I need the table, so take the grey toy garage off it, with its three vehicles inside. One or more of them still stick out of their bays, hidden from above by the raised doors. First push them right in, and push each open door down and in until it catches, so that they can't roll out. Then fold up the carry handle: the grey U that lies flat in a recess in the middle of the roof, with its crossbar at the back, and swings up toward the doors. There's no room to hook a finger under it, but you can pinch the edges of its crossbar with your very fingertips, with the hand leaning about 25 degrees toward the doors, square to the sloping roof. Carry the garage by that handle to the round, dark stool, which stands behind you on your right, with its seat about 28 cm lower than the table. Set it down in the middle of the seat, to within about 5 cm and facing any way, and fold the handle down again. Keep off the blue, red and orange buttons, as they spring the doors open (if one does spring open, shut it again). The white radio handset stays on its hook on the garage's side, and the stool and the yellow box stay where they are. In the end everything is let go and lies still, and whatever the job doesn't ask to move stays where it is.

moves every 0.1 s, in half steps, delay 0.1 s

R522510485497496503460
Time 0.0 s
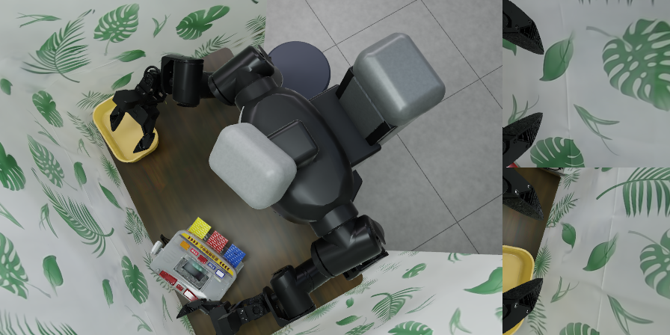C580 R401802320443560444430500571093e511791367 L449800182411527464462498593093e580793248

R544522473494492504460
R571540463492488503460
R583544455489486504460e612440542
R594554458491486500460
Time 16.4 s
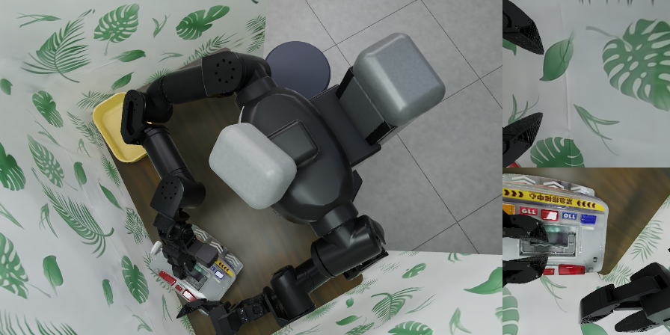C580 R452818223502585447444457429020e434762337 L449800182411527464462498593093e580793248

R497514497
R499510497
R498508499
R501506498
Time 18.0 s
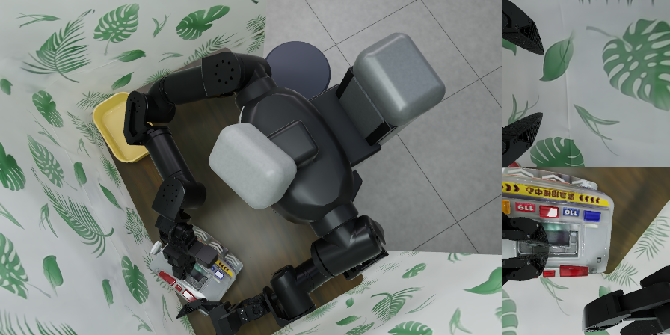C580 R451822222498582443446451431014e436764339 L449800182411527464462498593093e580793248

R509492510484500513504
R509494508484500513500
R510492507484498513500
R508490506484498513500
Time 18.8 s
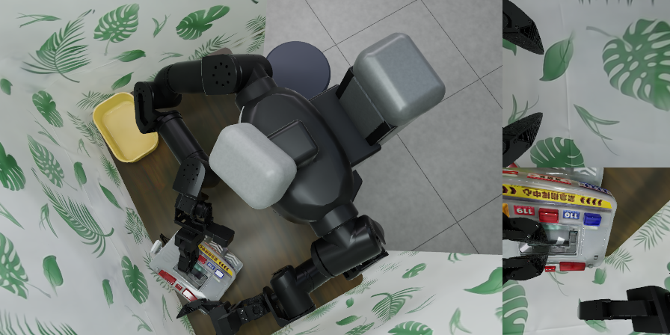C580 R452819224486568428455430444014e439768349 L449800182411527464462498593093e580793248

R503498499
hold
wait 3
R500500500503500497517
R500502500507500494517
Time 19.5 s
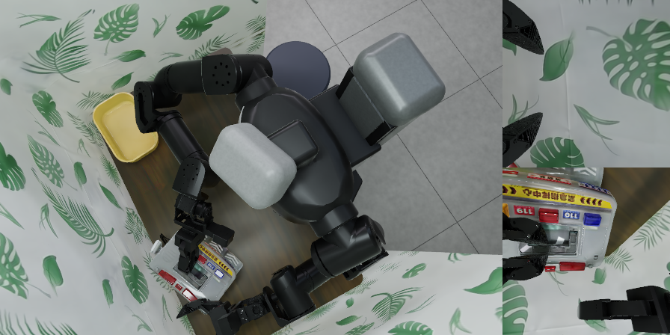C580 R453819224487568428455431443016e438768348 L449800182411527464462498593093e580793248

R497498497514500488513
R490494493522500485505
R483488488525502483500
R487490490528502480500
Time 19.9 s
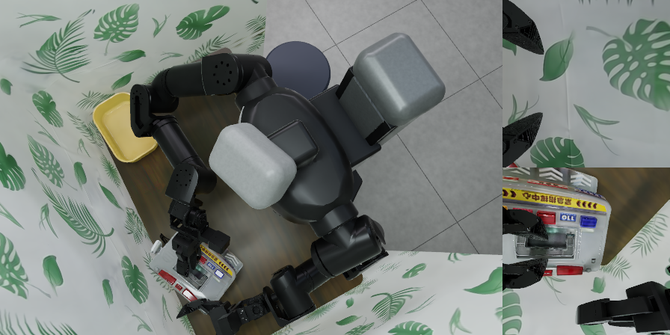C580 R454819224496579439448446433029e436765342 L449800182411527464462498593093e580793248

R488492493529502478500
R490494493529502478500
R490496493528502480500
R490496493529502478500
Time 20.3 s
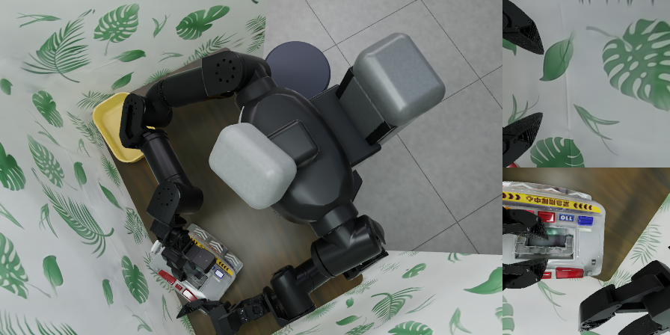C580 R454819224509589456442469425029e434760332 L449800182411527464462498593093e580793248

R493498497529502478500
R493498497529504478500
R499504502516502487500
R498510504
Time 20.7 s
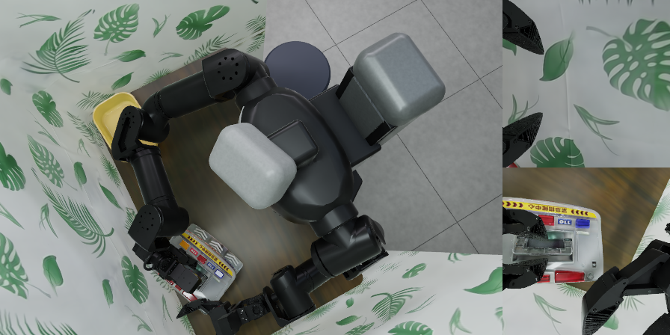C580 R454819223524594474438494422029e434756322 L449800182411527464462498593093e580793248

R506510511
R509504515
R508492517503500499494
R511486520503500499494
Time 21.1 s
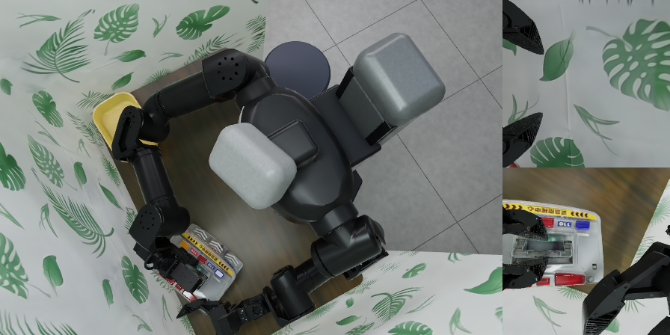C580 R455820225524594474438494421029e434756322 L449800182411527464462498593093e580793248

R509494515502500501486
R505506509500500500488
R501512507501502498492
R500514509
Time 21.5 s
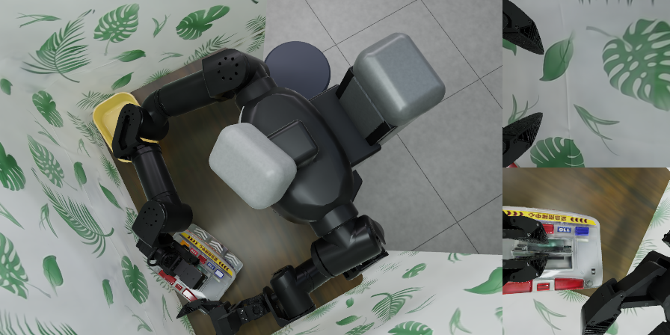C580 R457819227524594474438494421015e433756323 L449800182411527464462498593093e580793248

R500508504
R498506504
R499506502
R498504504502500501486
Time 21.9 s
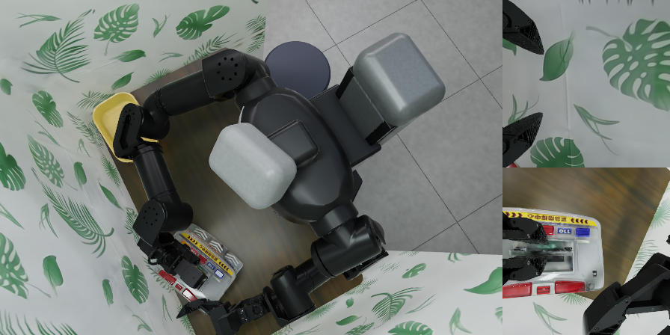C580 R457820227524594474438494422014e434757324 L449800182411527464462498593093e580793248

R497502503502500501486
R497502503502500501492
hold
hold
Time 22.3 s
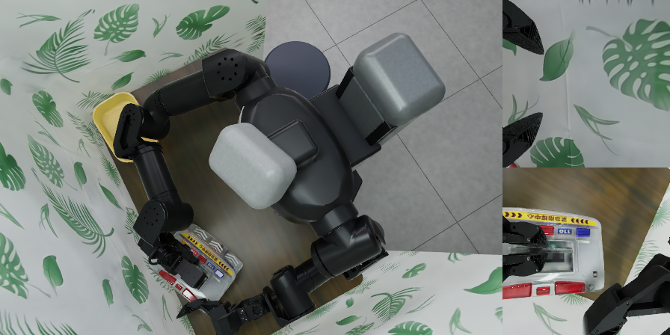C580 R457821228524594474438494421005e434757324 L449800182411527464462498593093e580793248

hold
R489480491
R482460481
R473444506497498501496
R475436537496496500496
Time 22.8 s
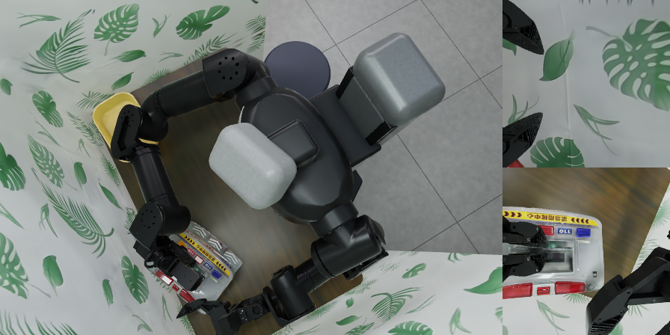C580 R455817228524594477438496421005e433754324 L449800182411527464462498593093e580793248

R470452574497492501496
R467466590497488501496
R467472601497488501496
R467470601496488500496
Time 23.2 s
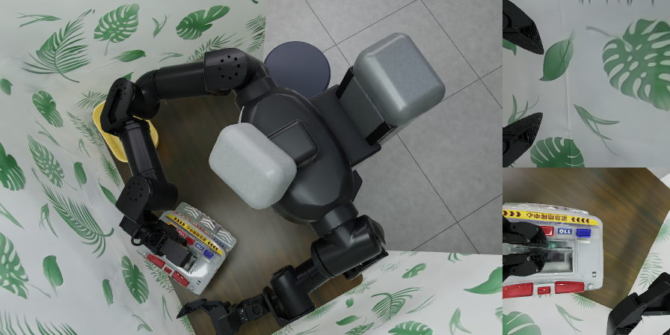C580 R448810247525594478444496417005e428749343 L449800182411527464462498593093e580793248

R470466600496486498496
R468464599497486501496
R467458597497484501496e518476599
R468456595497484501496e523474593
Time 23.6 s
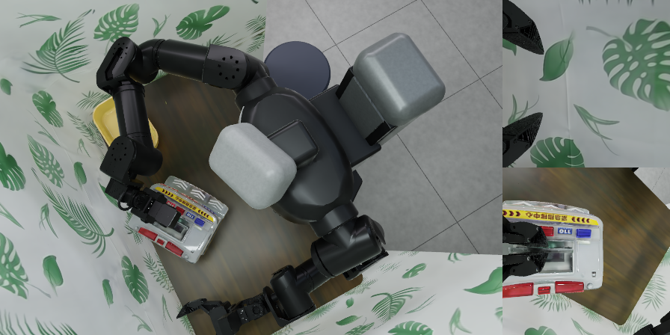C580 R443805266528594481453496412005e428744363 L449800182411527464462498593093e580793248

R464456593497484501496
R465456596499484502496
R464460598499484502496
R463466600497484501496
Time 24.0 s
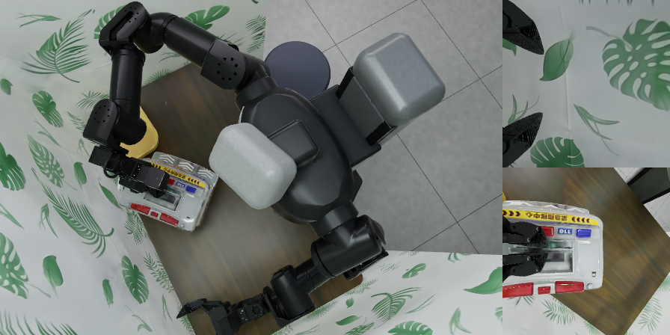C580 R436797287531594484466496406005e434737381 L449800182411527464462498593093e580793248

R463474601497484501496
R464480604500484500496
R465486605500482500496
R465490605500482500496
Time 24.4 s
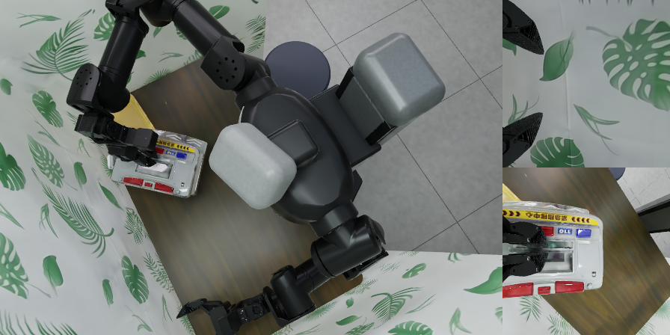C580 R429792312533594489482495402005e443728395 L449800182411527464462498593093e580793248

R480494607500480500496
R492496608498478499496
R515498607498474499496
R526500605500474500496
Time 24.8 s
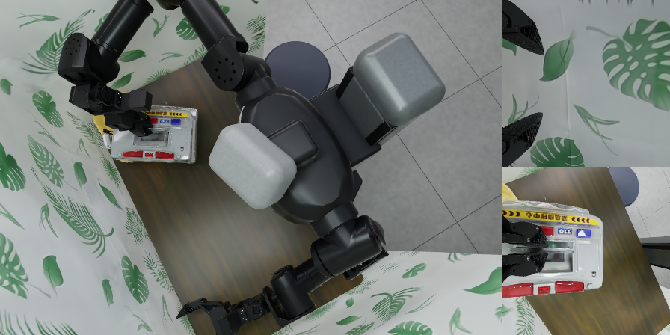C580 R427792332534594495498495400005e450722402 L449800182411527464462498593093e580793248

R544502600501472498496
R552502597501472498496
R563504591500470500496
R570504585498470499496e549438519
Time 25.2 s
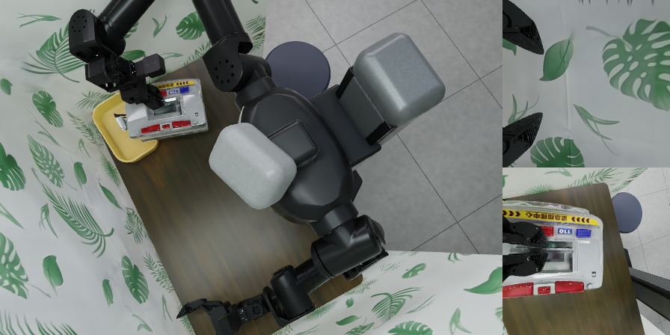C580 R438793356533594504523496403005e461713409 L449800182411527464462498593093e580793248

R576504581499470497496e550440515
R575502583503470499496
R569502567501474498496
R558500553498480499496
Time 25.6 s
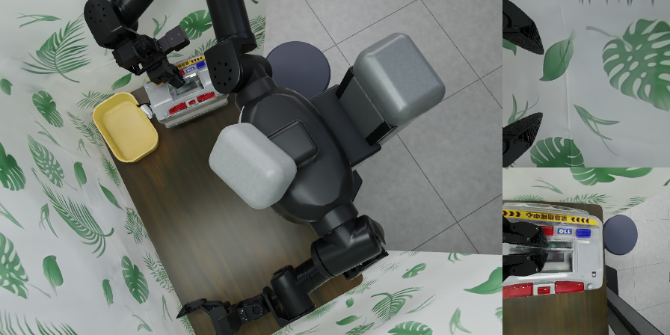C580 R451795372533594511542496409005e470705412 L449800182411527464462498593093e580793248

R540500533498486499496
R526498520498490499496
R515498506
R507498499
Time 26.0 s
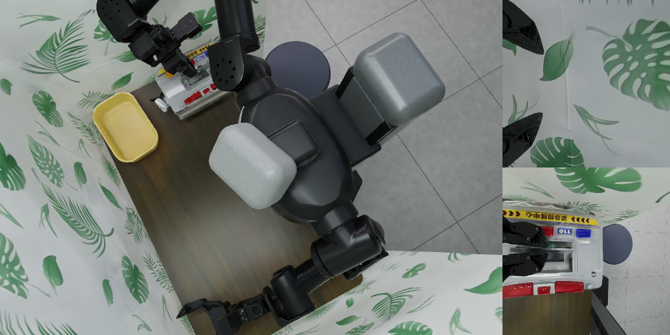C580 R458795379532594514550495414005e476704414 L449800182411527464462498593093e580793248

R502498494
R502498496
R502498496
R502498496
R502498496
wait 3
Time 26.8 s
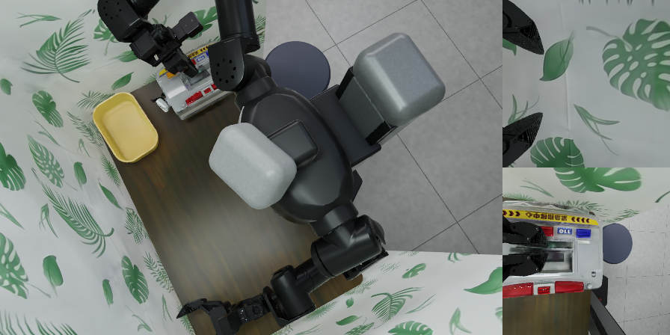C580 R459795379532594513551495414005e479703414 L449800182411527464462498593093e580793248

hold
R524500515
R546500529
R559500539498502499496
R561502540
R563502540
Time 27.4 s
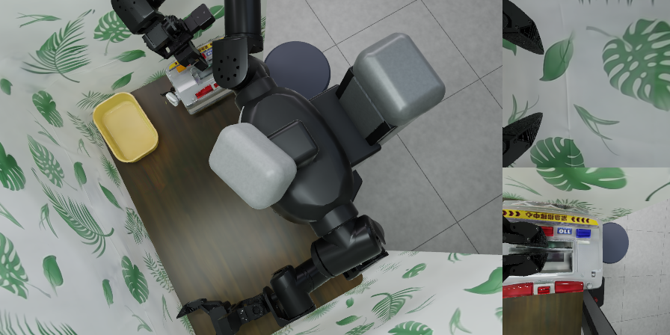C580 R470795386532594512550494414005e490701415 L449800182411527464462498593093e580793248

R562500538498502499496
R561496541
R561498546
R564498543501500498496
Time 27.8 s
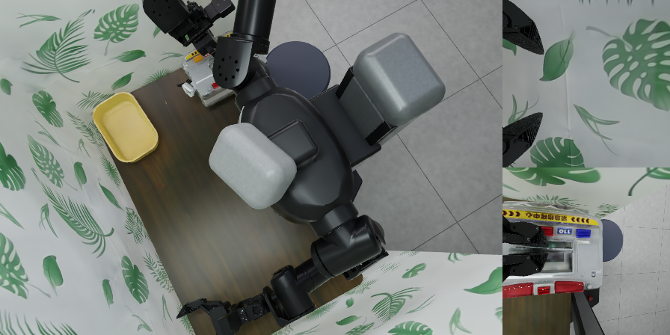C580 R483795394533594510549492413005e506694413 L449800182411527464462498593093e580793248

R563498540e592472468
R563500540498500499496
R566500539
R569502537e571412417
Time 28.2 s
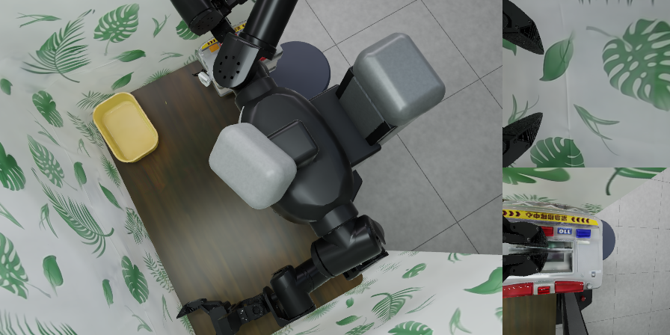C580 R493795401533594509549491413005e522688406 L449800182411527464462498593093e580793248

R578498540499502497496e540386402
R604490558502504490496
R605494561501504492496
R608496562501506494496e490432428
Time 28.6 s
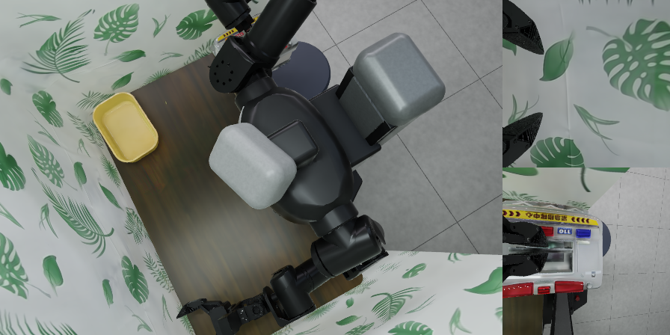C580 R509795411533594507550489414005e532671389 L449800182411527464462498593093e580793248

R612496564500508496496e469438445
R619490573501506492496
R620490576501506492496
R612504568500506496496e465488511
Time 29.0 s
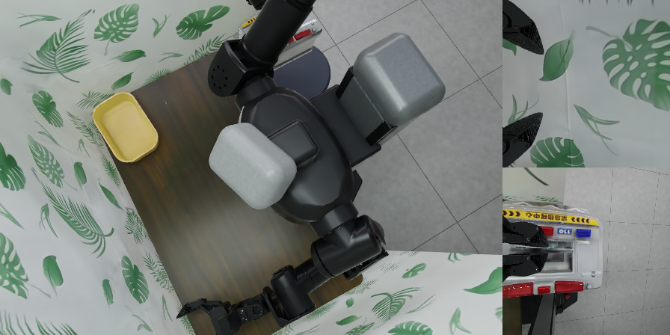C580 R529796424535594504548486414005e530664382 L449800182411527464462498593093e580793248

R609514565500506496496e451494533
R606532561500504491496
R597556557499504493496
R559588534e486566579
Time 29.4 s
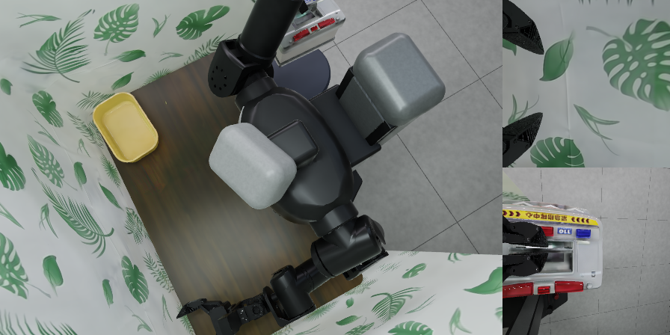C580 R546802434536593502545484412005e527667388 L449800182411527464462498593093e580793248

R539604521497502497496e472574584
R526606509496500494496
R517610505
R508612501496500498496
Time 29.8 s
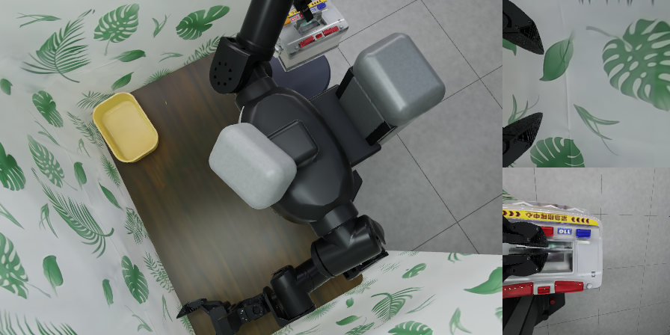C580 R552823438537593500544482412005e525684402 L449800182411527464462498593093e580793248

R506614501e479600554
R509612504497502497496e473604547
R509610504498500495496
R510612502498500495496
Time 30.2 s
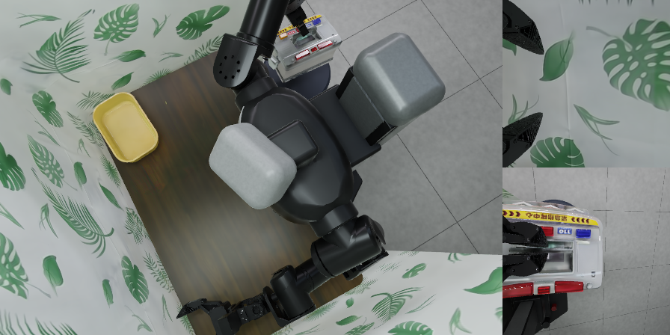C580 R552850438538593497543480412005e524707412 L449800182411527464462498593093e580793248

R508614501
R507614503497500497496
R509612504
R507598505
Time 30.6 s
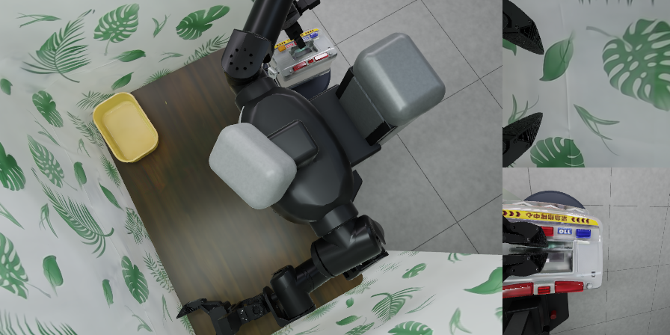C580 R552871438539592495542478412005e524728413 L449800182411527464462498593093e580793248

R506584502e518596469
R508560501e522574468
R507542503
R505526509
